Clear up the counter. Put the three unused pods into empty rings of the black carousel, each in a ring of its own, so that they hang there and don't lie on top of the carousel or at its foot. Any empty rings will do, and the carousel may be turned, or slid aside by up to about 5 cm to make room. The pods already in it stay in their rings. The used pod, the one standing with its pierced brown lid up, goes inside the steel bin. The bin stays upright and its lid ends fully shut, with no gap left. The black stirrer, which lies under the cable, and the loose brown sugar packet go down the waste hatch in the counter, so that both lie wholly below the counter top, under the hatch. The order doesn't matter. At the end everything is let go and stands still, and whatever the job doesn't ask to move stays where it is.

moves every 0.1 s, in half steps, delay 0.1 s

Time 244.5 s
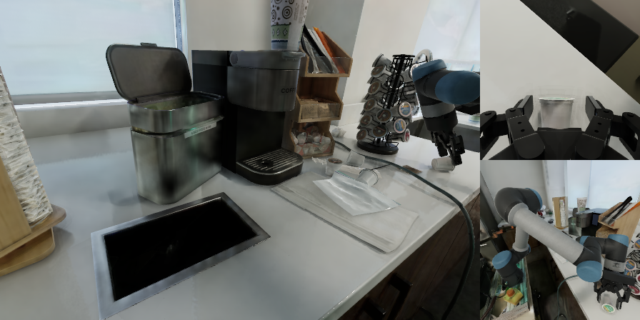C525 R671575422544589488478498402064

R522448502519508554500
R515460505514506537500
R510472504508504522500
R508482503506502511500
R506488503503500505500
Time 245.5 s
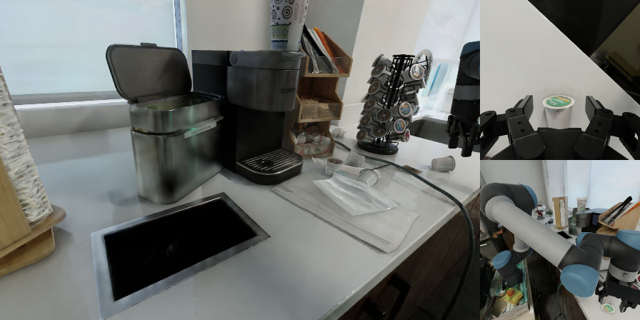C525 R674569422518598495475500403064

hold
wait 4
R498524500
R494564501498494498500
R491584503498490498500
R492578501498492498500
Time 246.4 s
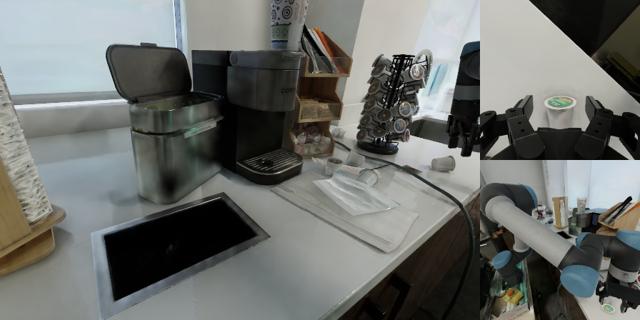C525 R674570423518598496475501403064

R492560499498494500500
R494538497
R494524497
R494516497
R494514497
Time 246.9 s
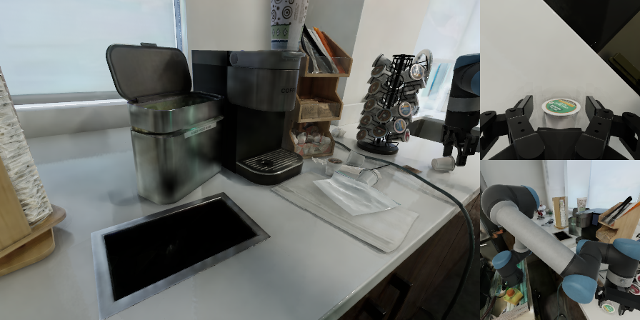C525 R674577423519598496478501403064

R496510497
R496508497
R498504500
hold
hold
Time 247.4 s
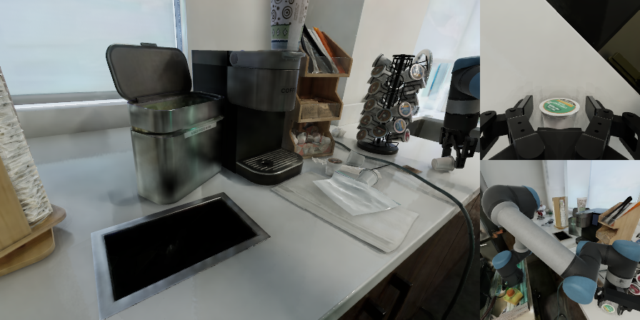C525 R673579423519598495478500402064

R502498500500500500460
R502496500500500500460
R502496500500500500460
R502496500
R502496502502500500460
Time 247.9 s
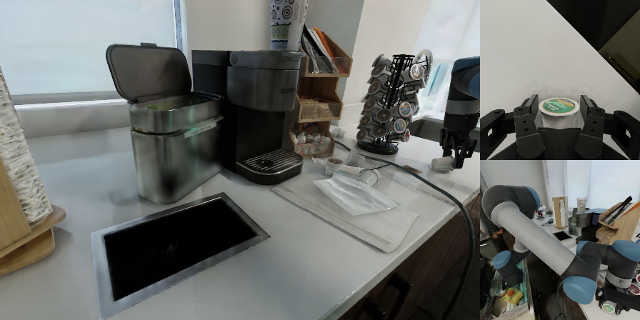C525 R673579423519598495478499402049

R502496502502500500460
R502496502502500498460
R502496500500500498460
hold
hold
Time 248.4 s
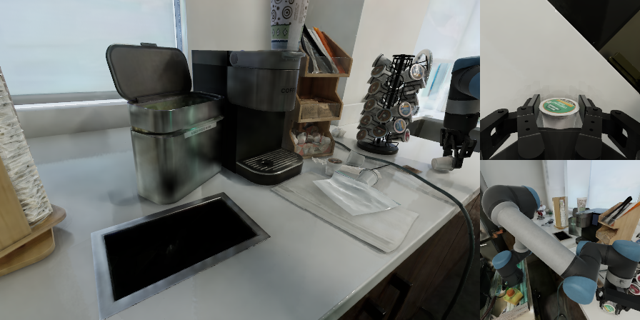C525 R673579423519598496478500402046

hold
hold
R499492506
R501474520500504498490
R505442541503508494490
R507404566504514490490
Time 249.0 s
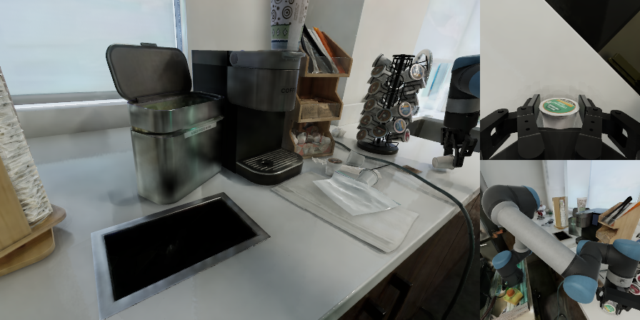C525 R674577424520598496478500402046

R507366587506520487490
R505330600509524483490
R500298604509528481490
R493274600512532480490
R485258589514534478490
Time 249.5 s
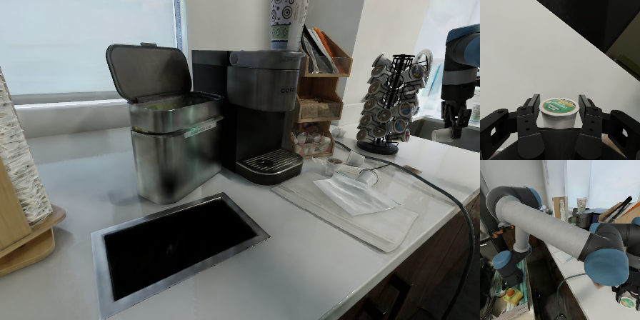C525 R675555436526596497468506405046

R476252571514534478490
R471258552516532478490
R466274533516530480490
R467300517515526482490
R470336507513522486490
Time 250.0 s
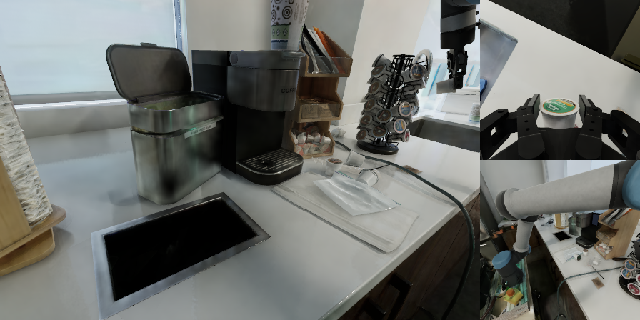C525 R671515447538593499452519414046

R475382502510516490490
R484428501505510495490
R490462500503506496490
R496486501
R497498504
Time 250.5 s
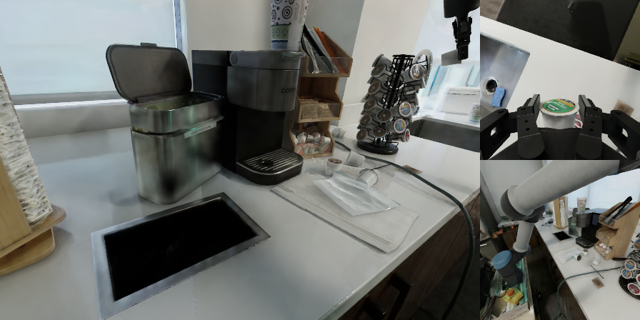C525 R668499447542591501448525418046

R499504504
R499506504
R499508504
R500506502
R500504502
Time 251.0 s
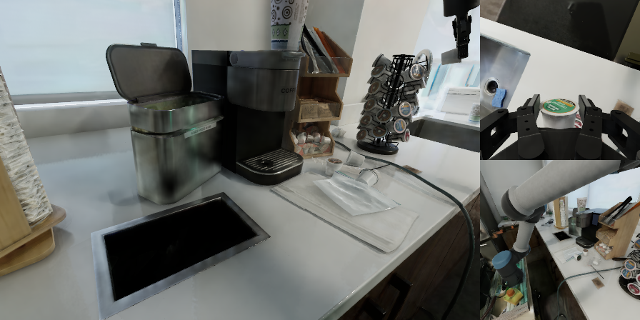C525 R668499447542591500447525419046

hold
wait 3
R485504514
R450520542498500498490
R415536567497502495490
R407542571495502493490
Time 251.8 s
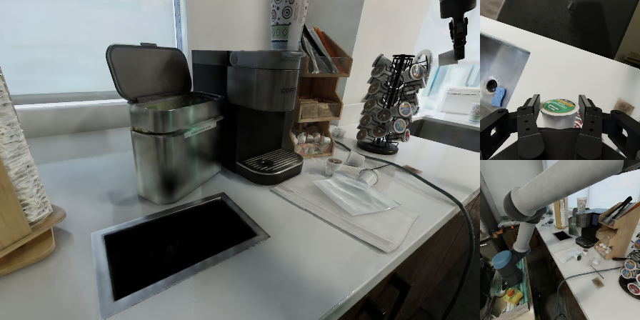C525 R666501449542591500448524418046

R423534556497502495490
R447524536
R471514517
R486508508
R493504503
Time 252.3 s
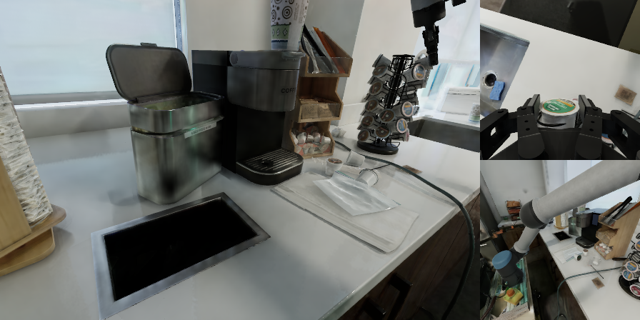C525 R656505457544590498447524418046

hold
hold
hold
R502500500500500500516
R502500500500500500516
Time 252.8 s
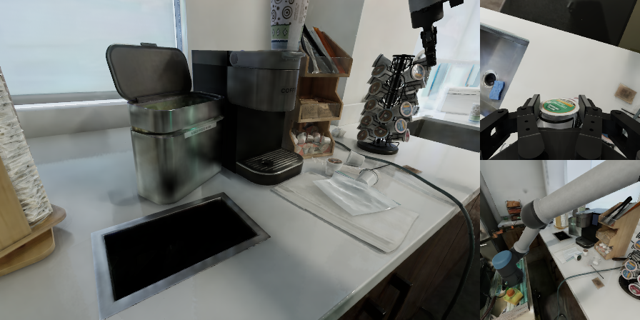C525 R655506457544590498447524419046

R502500500500500500516
R500500500500500500516
R500498500500500500515
hold
hold
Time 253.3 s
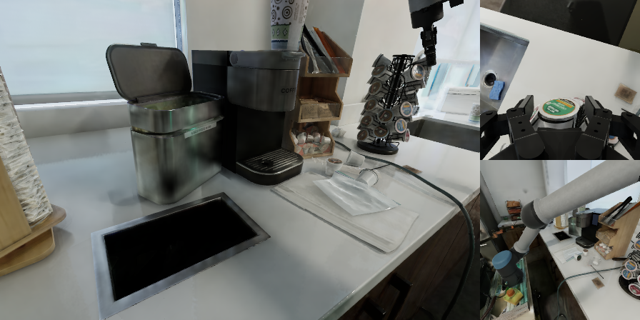C525 R655506457544590498447524419062

hold
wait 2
R517496485497496504500
R550486448492486513500
R577476408486478522500
R581472394486476524500
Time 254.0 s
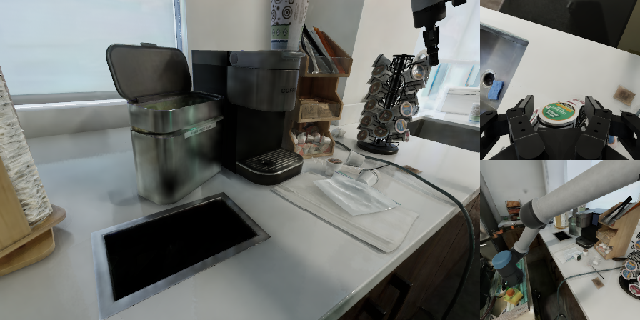C525 R657505455543590498449522417062

R564476412491480519500
R541482438494486513500
R521488463499492508500
R509492481
R504494489
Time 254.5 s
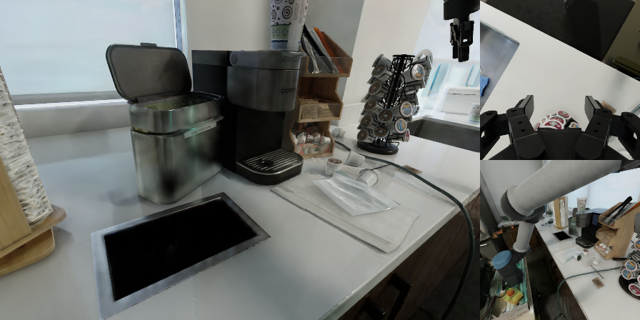C525 R666503444535594496455513412062

R501494494
R501496496
R500496498
hold
hold
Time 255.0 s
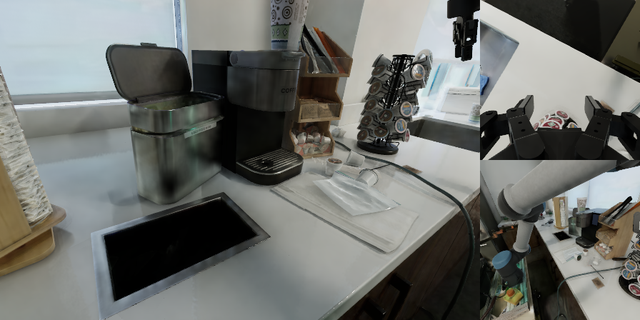C525 R666502443534594497456513411062

hold
R494508497498498502500
R479526482490488508500
R456554460482476521500
R428586433473460536500
R401612404467446551500
R379630378462436565500
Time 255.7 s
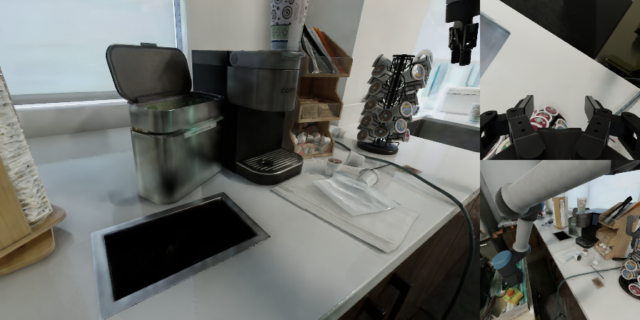C525 R662508439527596494463504407062

R361638354463430573500
R349638340468428580500
R348628336474432581500
R355612341481440576500
R376592361486452567500
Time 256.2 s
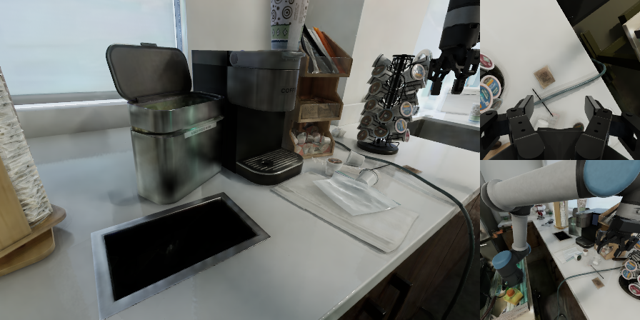C525 R642527418495598480501480402062

R405566394491464549500
R437544430494478534500
R464524459497486520500
R481514479498494510500
R492506488
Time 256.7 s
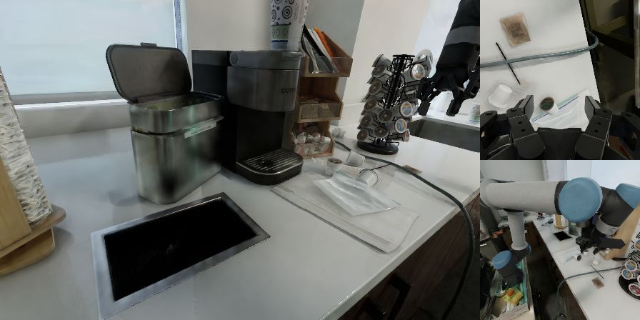C525 R628537402475593472524478405062

R497504493
R498502498
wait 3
R490510500499496504500
R464538498497486516500
R426574493492472533500
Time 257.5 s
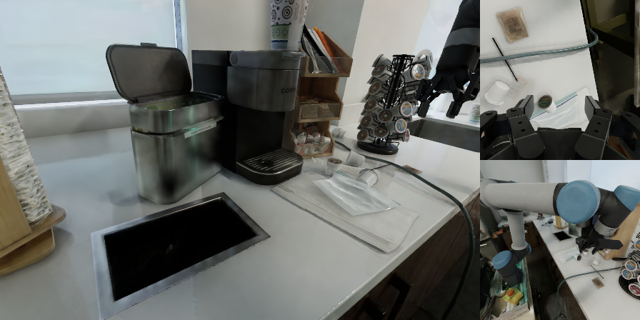C525 R627538402474592472525478406062

R385612486489458553500
R352640476488450569500
R331654467488448579500
R328650460492450582500
R345634459493458574500
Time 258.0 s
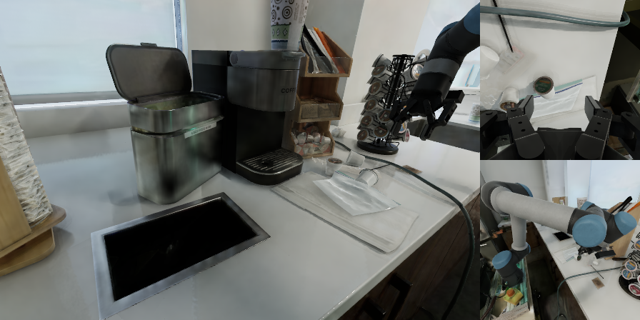C525 R610553399457581461549484414062

R378604465496470560500
R417570474497482540500
R450542483498490524500
R473524489498494512500
R487514494499496506500
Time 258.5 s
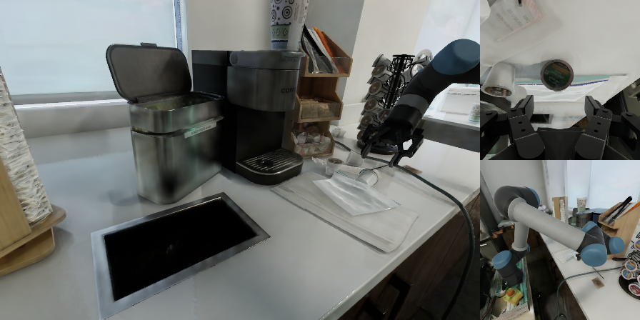C525 R594567395442566452563499423062

R492508497
R494506497
R496506497
R498504500
hold
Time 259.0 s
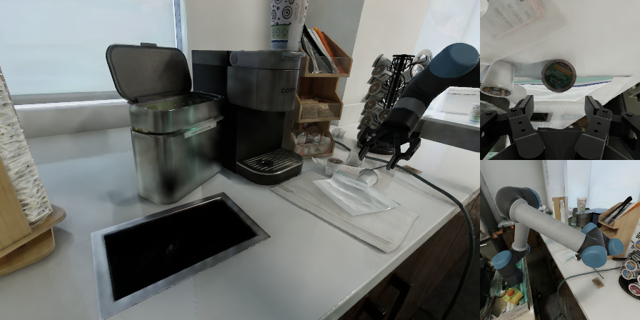C525 R592569394442565451565500424062

hold
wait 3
R502520502500504498500
R500562502500506498500
R498584502500508498500
R498574502500506498500
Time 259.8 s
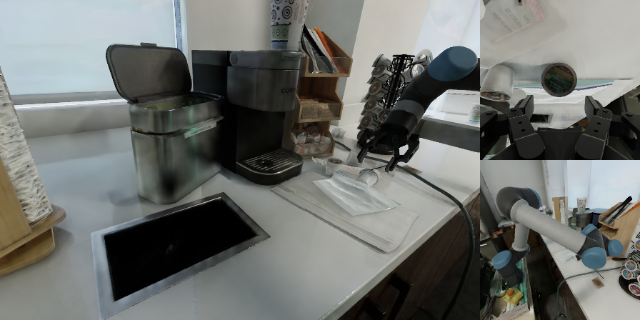C525 R592571394442565451564500423062

R500554500
R500532500
R502516498
R502508498
R502504498
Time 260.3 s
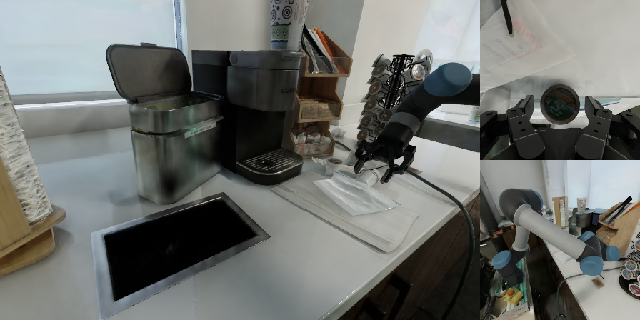C525 R592579395441566453563500422062

hold
hold
R500500500500502500460
R500500500500502500460
R500498500500500500460
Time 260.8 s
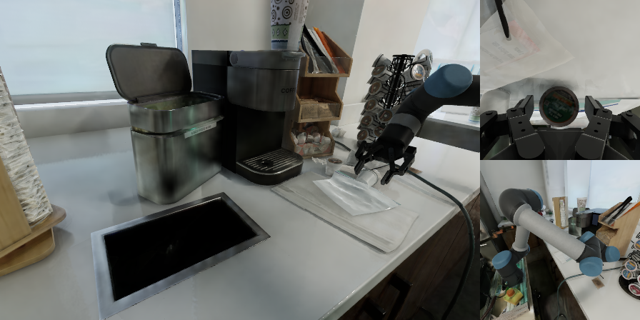C525 R592580394441566453562500422062

hold
R500498502500500500460
R500498502500500500460
R500498502502500500460
R502496502500502498460
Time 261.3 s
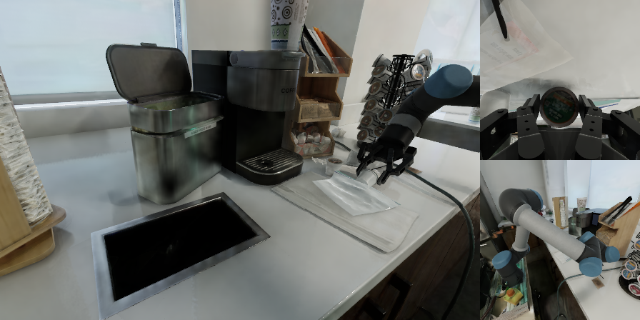C525 R592580394441565453562499421046

R509490508501508494490
R518482515502516488490
R530472524501528480490
R543460532501538472490
R554448538502550464490
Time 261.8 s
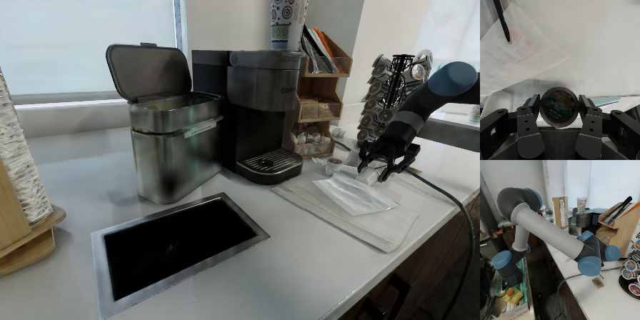C525 R594578396441568457557497418046

R564438543503560460490
R571428545503570458490
R577420546503576460490
R581414547505582462490
R582412543506582466490
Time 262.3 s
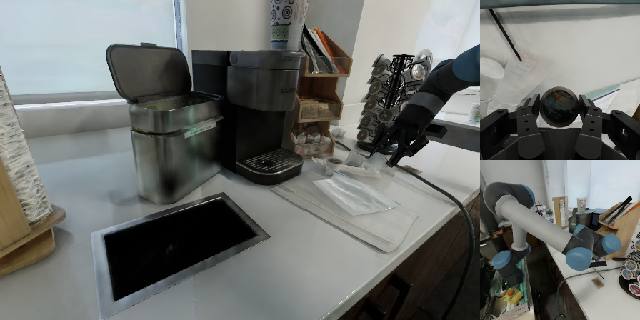C525 R603569403445580476527489404046

R579412538507582471490
R573416533506576475490
R564422527507568481490
R553434519507556485490
R538450513506542489490
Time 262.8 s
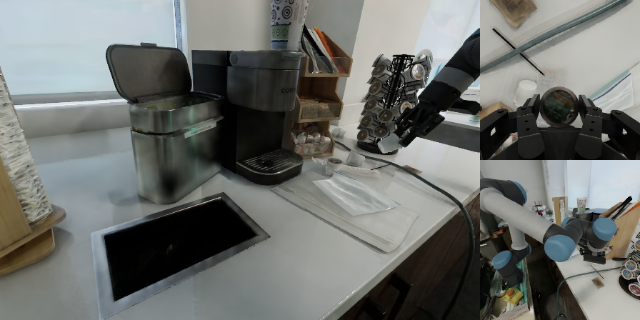C525 R616555409454589501482492402046

R525468506503528492490
R516482503503516496490
R508490501500508498490
R504494499
R502496498
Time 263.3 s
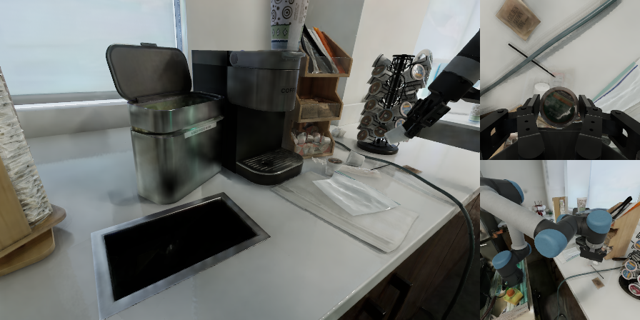C525 R618552410456590507471494405046

hold
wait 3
R502498502500504500490
R508496512502510498490
R518488523505522497490
R530480536507536495490
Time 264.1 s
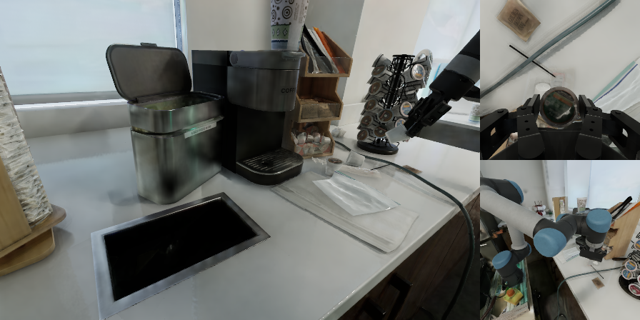C525 R619551410457590508469494405046

R544468548509552495490
R555458558511564496490
R564446566514576498490
R571434569516584501490
R575424570520588503490
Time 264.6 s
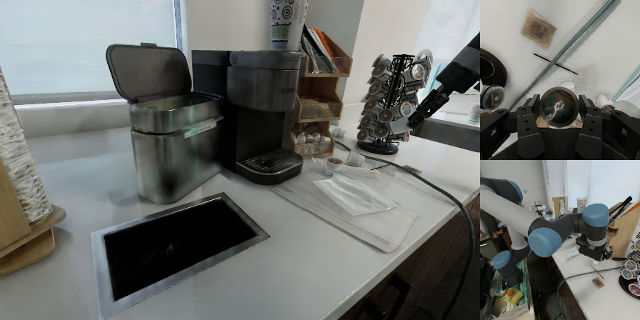C525 R626545418464590524444499417046

R578416568523590508490
R576412564526590513490
R571410557528584517490
R567412548527578519490
R558420539525566519490
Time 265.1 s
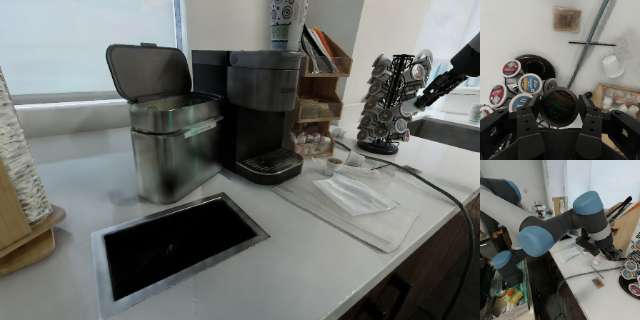C525 R637533428477584548413504452046

R548432529521554518490
R535450520516540513490
R522468512511526508490
R511484506507514505490
R506494503504506503490
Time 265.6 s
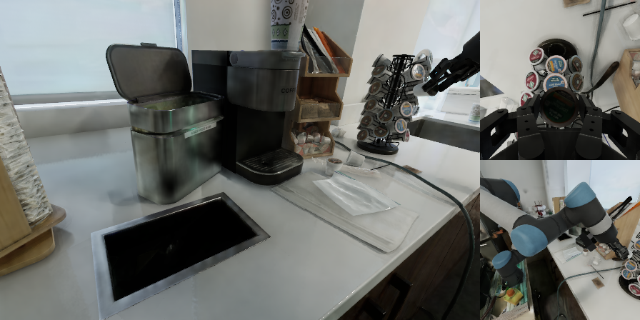C525 R644523432486577562403501477046

hold
hold
hold
hold
hold
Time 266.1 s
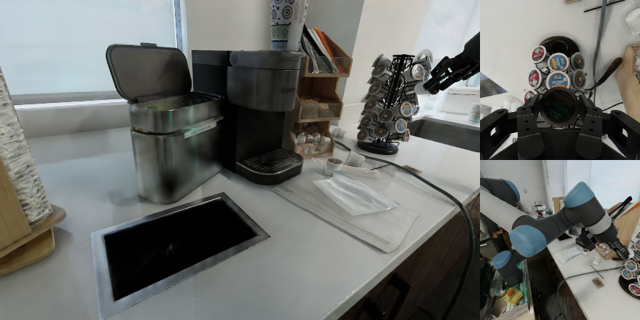C525 R645522433486576563402500479046

R500506514496498499490
R499514540490494498490
R501518553486492498490
R500516547488492498490
R500512535492494497490
R499508520496496497490
R500504512
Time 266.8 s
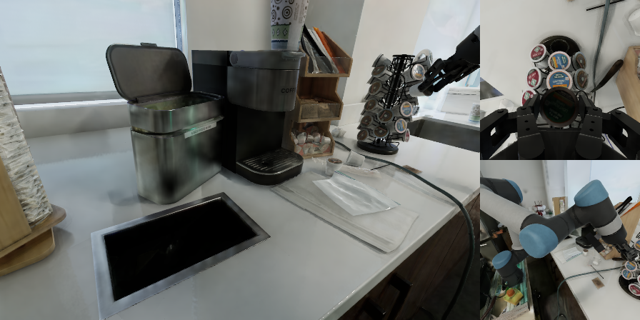C525 R645524438485579559403500476046

R499502508
R499502506
R499502504
hold
hold
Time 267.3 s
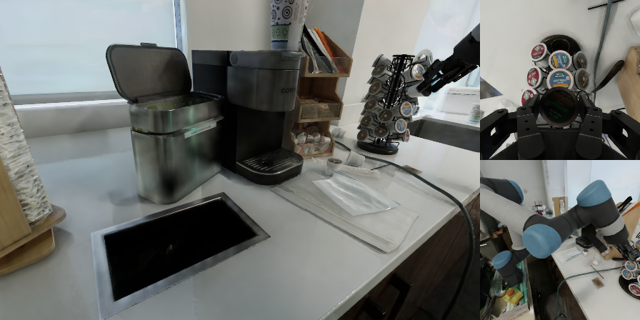C525 R645525439485580559403500475046

R495506517
R487518553
R482526570
R483522562
R488516545
R494510525
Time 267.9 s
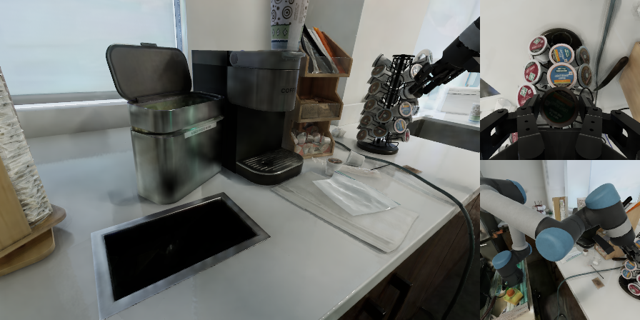C525 R643527446485580558403500475046

R496504511
R499502504
hold
hold
R501500496
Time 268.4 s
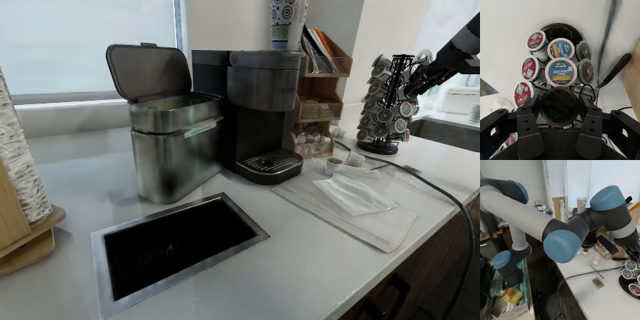C525 R642528449485580559403500475046

R501500496
R501500496
R501500496
R501500496
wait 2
R500500500498500500516
R500500500498500500516
R500500500498500500516
R500500502500500500516
R500500502500500500515
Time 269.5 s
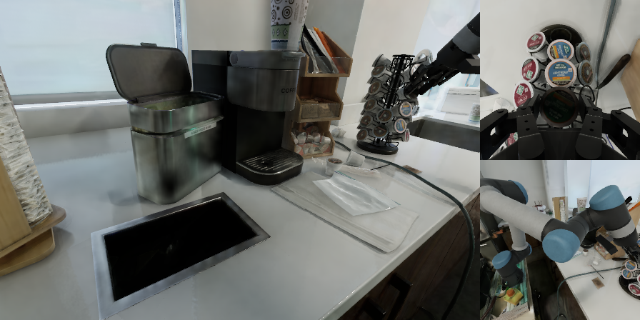C525 R642528448485580558403500475054

hold
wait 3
R480518476495492495500
R440552423482474485500
R421570393475464479500
R430560403479468482500
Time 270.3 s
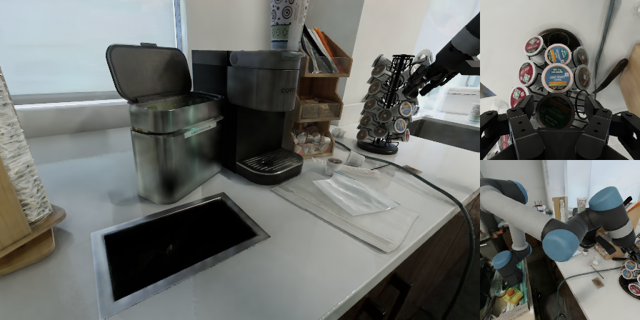C525 R640531446485582556404502472062

R448542426484476487500
R469524454491486492500
R484512475494494497500
R492506486
R495502491
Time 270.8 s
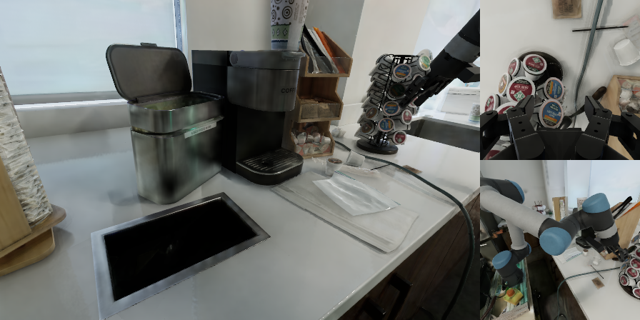C525 R633537436484587547408505460062

R497500493
R499500496
R498498498
hold
hold
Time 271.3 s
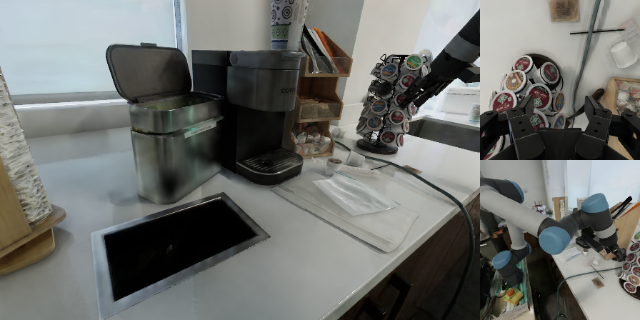C525 R632537434484587546408505460062

R483514505497492495500
R436554507482470485500
R374604503464440472500
R311650492447410456500
R335630490454420462500
